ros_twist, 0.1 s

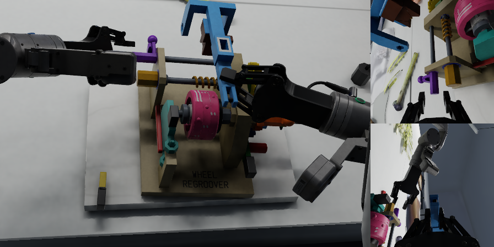R 410 -1 249, 38 92 -1, 6 -1 100, 12. L 550 110 133, 43 -78 -46, -70 3 -72, 32. Camera 2 203 750, 55 -23 -81, -12 -97 19

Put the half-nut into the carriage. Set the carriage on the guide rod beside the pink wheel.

right_twist: {linear: {x: 0.000, y: 0.000, z: 0.000}, angular: {x: 0.00, y: 0.00, z: 0.00}}
right_gripper: {position: 0.000}
left_twist: {linear: {x: 0.003, y: -0.007, z: -0.007}, angular: {x: 0.00, y: 0.00, z: 0.00}}
left_gripper: {position: 0.033}
